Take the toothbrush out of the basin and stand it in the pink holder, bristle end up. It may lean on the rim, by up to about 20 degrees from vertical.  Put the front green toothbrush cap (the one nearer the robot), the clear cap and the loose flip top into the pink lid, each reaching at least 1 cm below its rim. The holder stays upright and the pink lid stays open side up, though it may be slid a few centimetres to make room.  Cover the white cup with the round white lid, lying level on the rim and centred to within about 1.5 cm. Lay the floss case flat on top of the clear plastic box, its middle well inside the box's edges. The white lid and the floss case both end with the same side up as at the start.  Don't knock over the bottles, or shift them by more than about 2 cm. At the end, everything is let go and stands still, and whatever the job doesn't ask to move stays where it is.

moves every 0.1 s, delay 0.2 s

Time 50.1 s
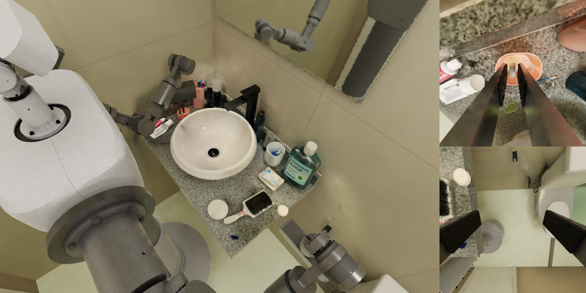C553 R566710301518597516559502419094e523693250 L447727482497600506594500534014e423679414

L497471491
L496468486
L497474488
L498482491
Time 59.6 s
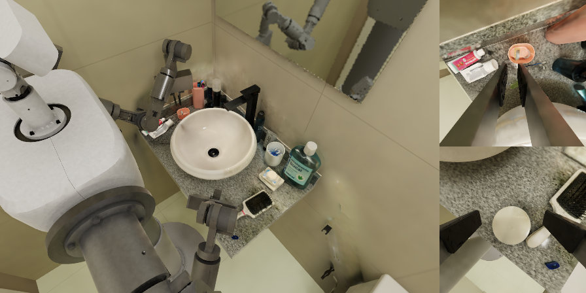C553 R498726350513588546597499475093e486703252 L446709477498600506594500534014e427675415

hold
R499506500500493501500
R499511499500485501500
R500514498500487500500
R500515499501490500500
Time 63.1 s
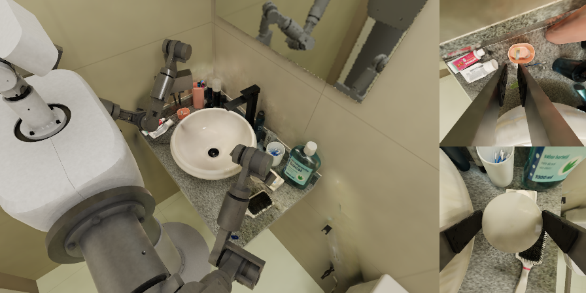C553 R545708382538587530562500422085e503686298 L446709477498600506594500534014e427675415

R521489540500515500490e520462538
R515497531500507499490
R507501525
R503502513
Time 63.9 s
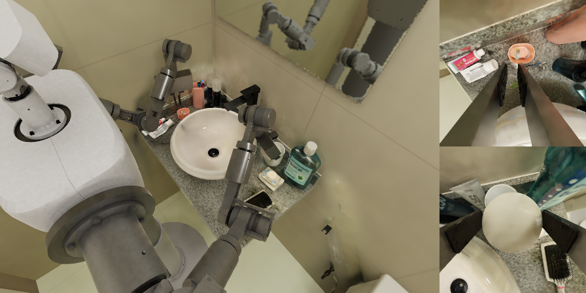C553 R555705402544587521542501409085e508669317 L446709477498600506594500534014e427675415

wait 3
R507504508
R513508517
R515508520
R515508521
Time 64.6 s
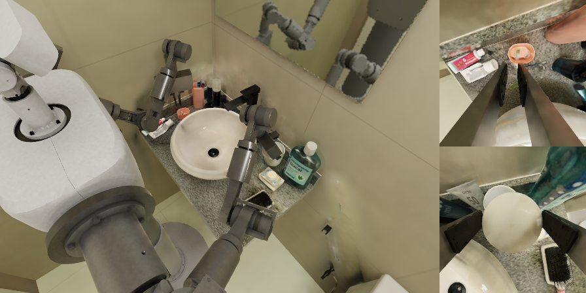C553 R557706403544587520542500409085e510668318 L446709477498600506594500534014e427675415

R513509517e512483510
R510509514e510485508
R507509508
R504509505
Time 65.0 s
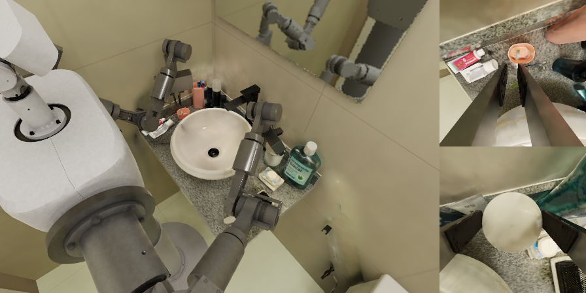C553 R562711411544587520542500409085e513662321 L446709477498600506594500534014e427675415

R502509503
R501509502
R501506501499501500514
R500502500499501500510
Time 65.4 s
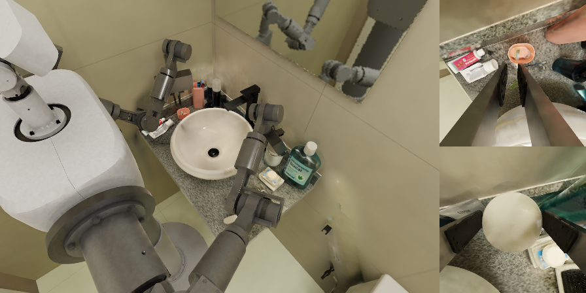C553 R564715413544587520542500409085e514661322 L446709477498600506594500534014e427675415

hold
hold
hold
hold
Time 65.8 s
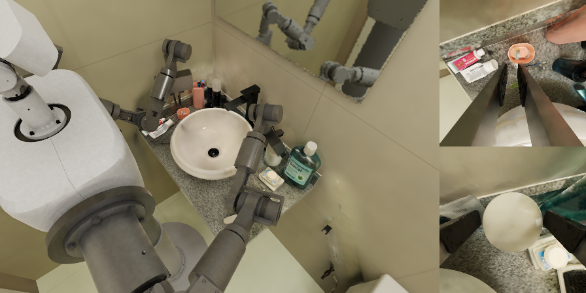C553 R564716413544588519541499409094e513660323 L446709477498600506594500534014e427675415

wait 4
R497490498
R493480497
R489478489
R486478481
R482481471
R482483465
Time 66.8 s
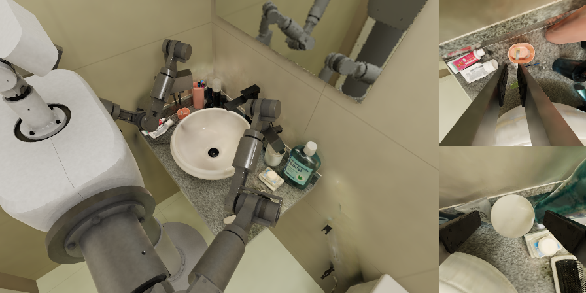C553 R560706409545587520541500409094e513663321 L446709477498600506594500534014e427675415

R482485463e505520480
R482484463e508516481
R488488473
R492494483
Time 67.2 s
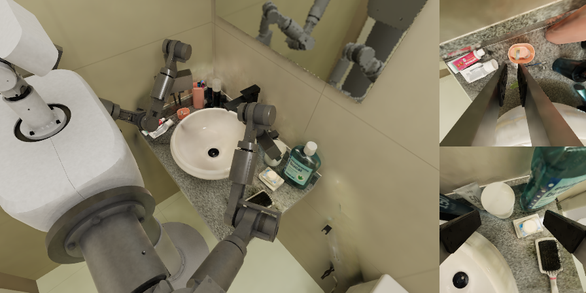C553 R552698394545587520541500409094e513670315 L446709477498600506594500534014e427675415

R496497492
R499500498
hold
hold
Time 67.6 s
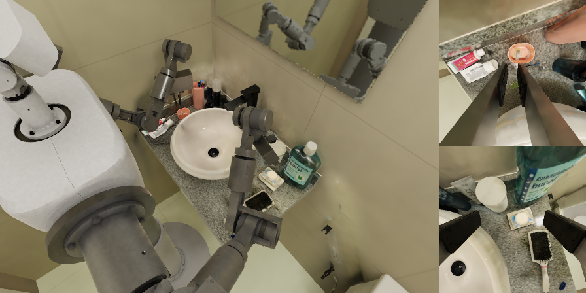C553 R550696390545587520541500409094e514672312 L446709477498600506594500534014e427675415

hold
hold
hold
hold
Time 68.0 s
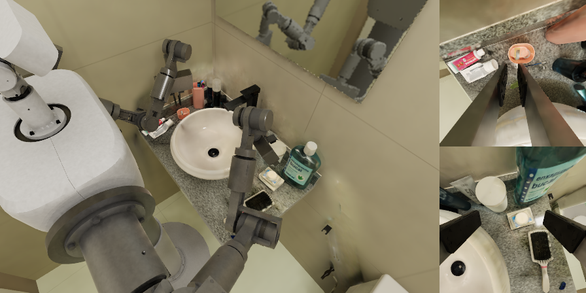C553 R550696390545587520541500409094e514672312 L446709477498600506594500534014e427675415

hold
hold
hold
hold
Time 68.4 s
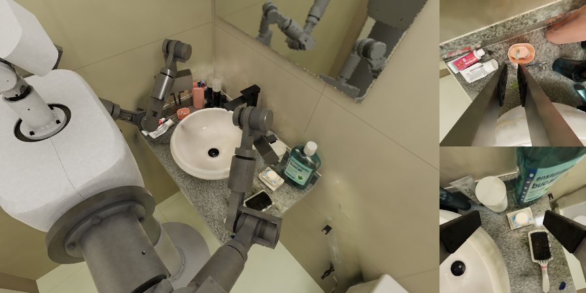C553 R550696390545587520541500409094e514672312 L446709477498600506594500534014e427675415

hold
hold
hold
hold
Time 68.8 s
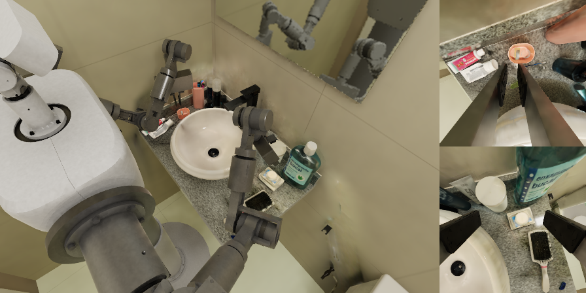C553 R550696390545587520541500409094e514672312 L446709477498600506594500534014e427675415

done
